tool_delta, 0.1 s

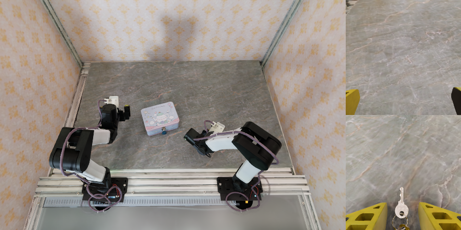R 218 942 418, 45 62 64, 82 -1 -57, 29. L -293 883 547, -12 47 88, 99 7 9, 93. Camera 955, 0 87 49, 100 0 0

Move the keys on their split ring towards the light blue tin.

R500500500500500500499 L500500500
